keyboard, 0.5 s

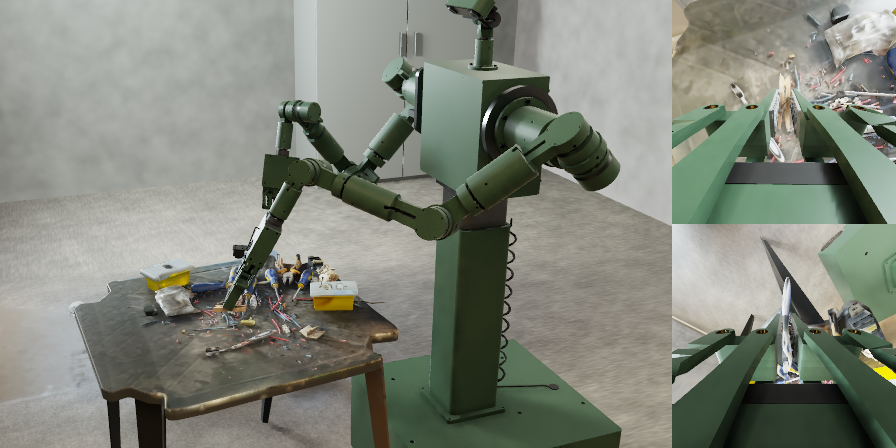R -177 790 2112, -11 95 -27, 92 0 -40, 8. L -238 774 1613, -48 88 -2, -4 0 100, 14. Camera 860, 0 34 94, 100 0 0

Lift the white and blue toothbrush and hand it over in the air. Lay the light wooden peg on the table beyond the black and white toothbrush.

R> a1 r2 s1 x7 L> a14 f25 s94 q6 x6
